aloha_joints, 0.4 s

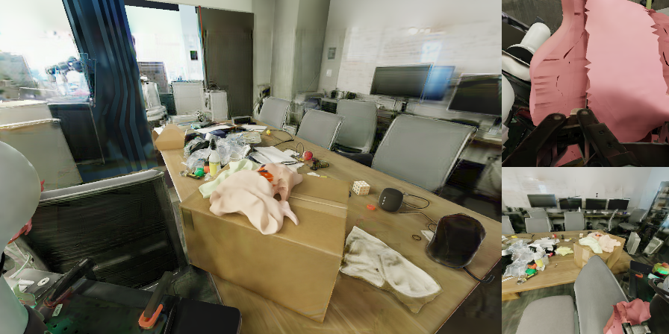R joints 42 -15 14 -150 5 134 112, 225 342 371, -2 0 -100, 85 52 -1, 47. Camera -41 -345 632, 87 20 -45, 22 -98 0
[0.741, -0.268, 0.249, -2.619, 0.092, 2.333, 1.948, 0.52]

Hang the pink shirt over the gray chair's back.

[0.723, -0.280, 0.267, -2.640, 0.077, 2.353, 1.948, 0.08]
